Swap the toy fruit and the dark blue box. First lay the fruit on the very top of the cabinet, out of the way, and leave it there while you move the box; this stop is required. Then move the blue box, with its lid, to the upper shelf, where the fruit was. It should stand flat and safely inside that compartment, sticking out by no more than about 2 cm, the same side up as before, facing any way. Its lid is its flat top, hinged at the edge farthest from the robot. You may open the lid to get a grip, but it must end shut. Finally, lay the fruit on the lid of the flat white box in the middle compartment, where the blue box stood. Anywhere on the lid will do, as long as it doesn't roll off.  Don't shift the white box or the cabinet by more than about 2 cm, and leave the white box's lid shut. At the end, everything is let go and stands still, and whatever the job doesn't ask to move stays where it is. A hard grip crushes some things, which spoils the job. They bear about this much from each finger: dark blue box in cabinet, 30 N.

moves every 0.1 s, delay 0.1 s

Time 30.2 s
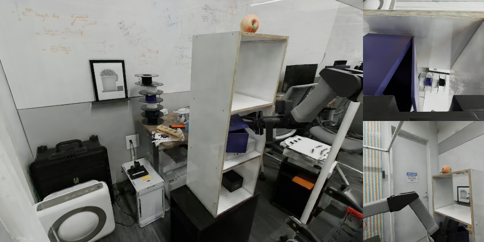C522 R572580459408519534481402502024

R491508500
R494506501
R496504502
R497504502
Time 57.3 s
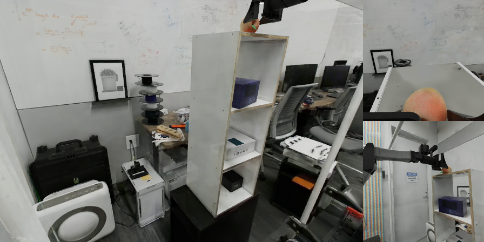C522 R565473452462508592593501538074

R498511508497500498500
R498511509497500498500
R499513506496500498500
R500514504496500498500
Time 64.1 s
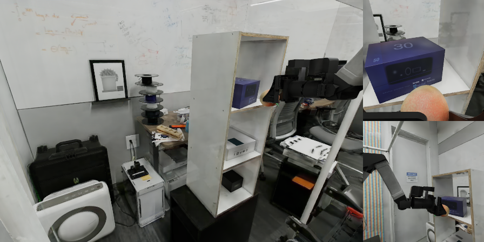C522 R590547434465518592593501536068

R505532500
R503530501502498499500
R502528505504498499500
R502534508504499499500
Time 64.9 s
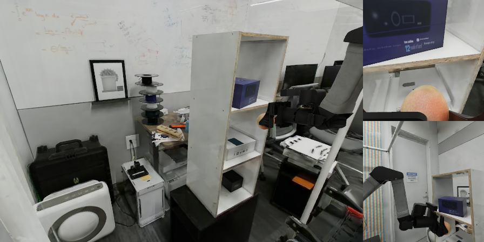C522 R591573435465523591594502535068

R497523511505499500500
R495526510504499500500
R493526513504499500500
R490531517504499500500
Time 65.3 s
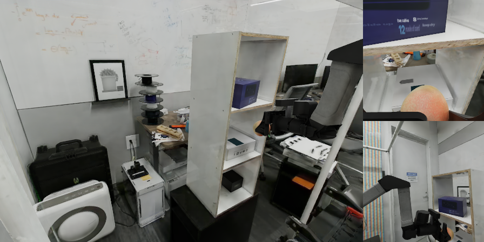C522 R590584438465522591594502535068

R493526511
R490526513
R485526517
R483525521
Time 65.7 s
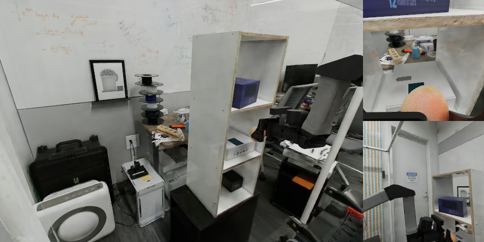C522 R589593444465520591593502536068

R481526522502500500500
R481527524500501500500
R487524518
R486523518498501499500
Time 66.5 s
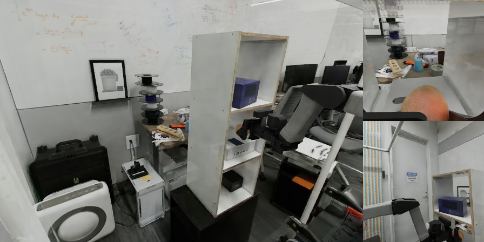C522 R578598462462508592593500538068

R492528507495502499500
R494527505495502499500
R496526502495502499500
R497524501495502499500
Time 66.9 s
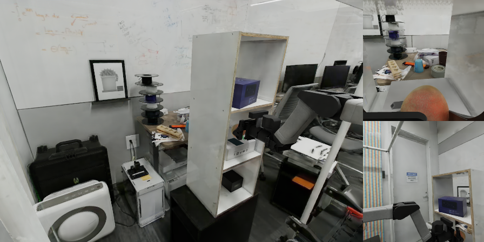C522 R575600467462507592593499538068

R496524500496501500500
R496523500496501500500
R496523500496501500500
R496523498496501500500
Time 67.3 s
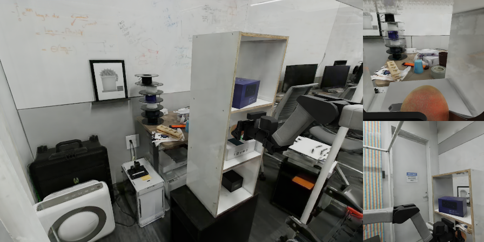C522 R574602469463506593593499538068

R497521497496501500500
R498519495495501500500
R499518494495501499500
R499516494496501500500
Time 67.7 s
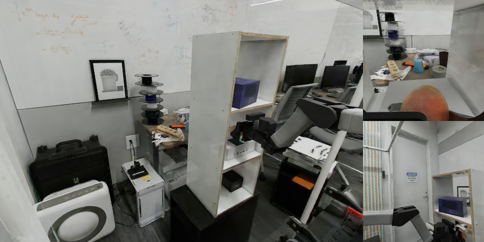C522 R573603470462506592593499538068

R499515494496501500500
R499515494496501500500
R499514495496501500500
R500512496497501499500
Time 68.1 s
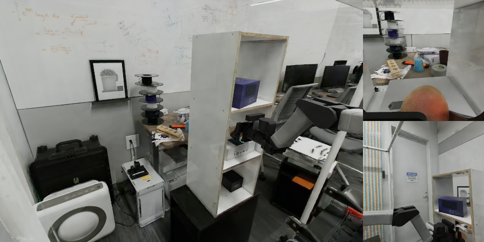C522 R573605469463507593593500537068

R501508498
hold
R501497502
R500496502
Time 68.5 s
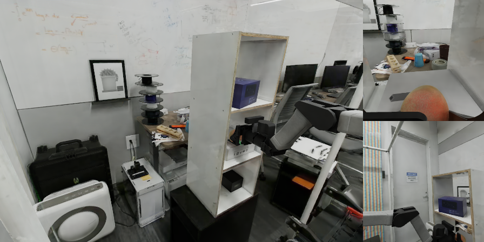C522 R573608468463510592593500537068

R500496502
R500497501
R500497501
R500497501
R500497501
R500497501
R500497501
R500498501501500500514
R500497501501500500506
R500497501
R500498501
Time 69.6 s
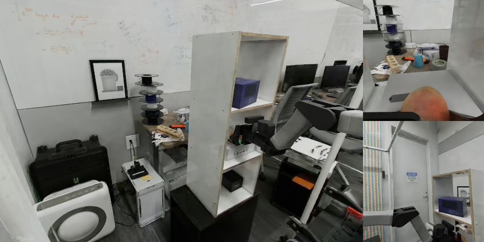C522 R573608468464510593593500537074

R500498501
R500498501
R502490496502500501500
R504483491504500501500
R510479478501500500500
R512468473500500500500
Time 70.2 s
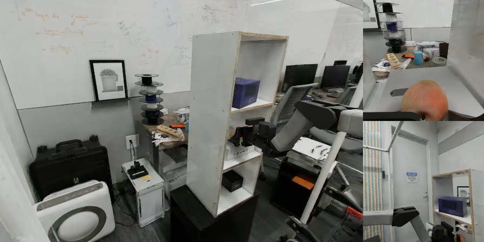C522 R574611464464513592593501537074

R512452477501500500500
R509445484504500501500
R507449487504500501500
R504460494505499501500
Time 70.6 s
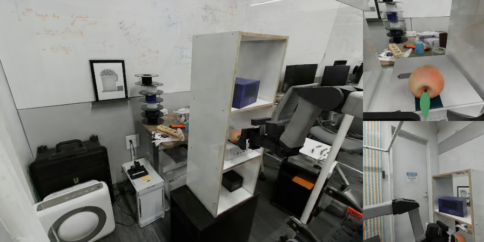C522 R578607453464521591593501537074

R505470493503499500500
R506475492
R506476490501499500500
R505473494
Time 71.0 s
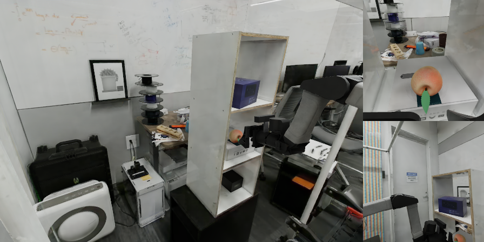C522 R579604448464524590593501537074

R504470498504499500500
R504470499504499500500
R505472499504499500500
R505474498504499500500
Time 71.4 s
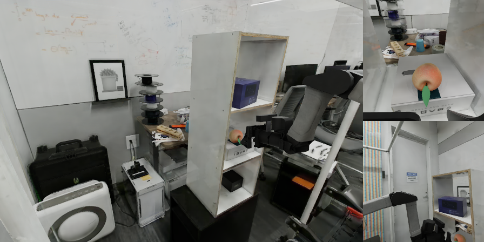C522 R580603445464526590593502536074

R505475499504499500500
R504476501504499500500
R503476504505499501500
R503477505505499501500
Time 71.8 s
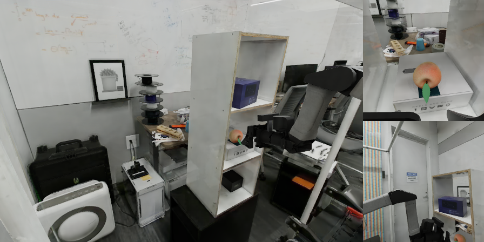C522 R580602443464527589593502536074

R503478505505499501500
R503478505505499501500
R503478505505499501500
R502479506505500501500
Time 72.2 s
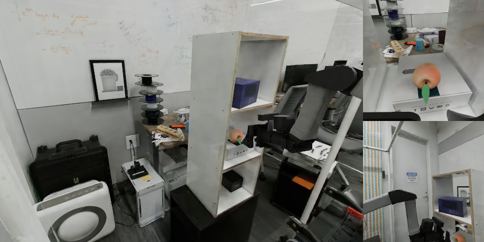C522 R581601444465527590593502536074

R500484504504499500500
R498493501
R498502498
R499506496
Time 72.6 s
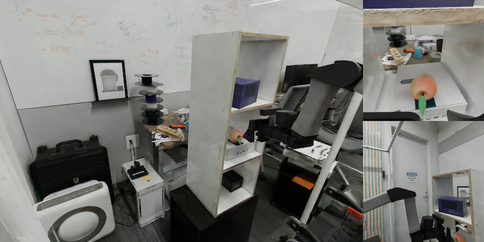C522 R582595446465521591593500536074

R499507496
R499507497
R499505498
R500505498
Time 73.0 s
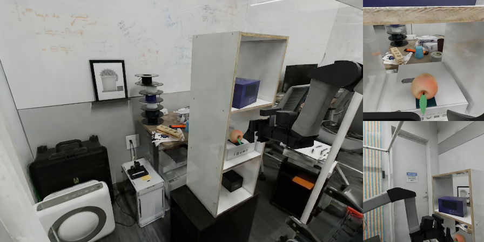C522 R581595445464522591593500537074

R500505498
R500505498
R500505498
R500504499
R500504499
R500504499
R500504499
R500504499
R500504499
R500504499
R500504499
R500503499
R500503499
R500502499
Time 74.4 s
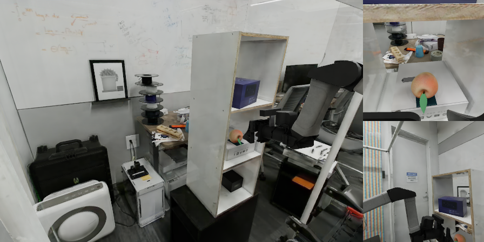C522 R581595445464523591593500537074

done
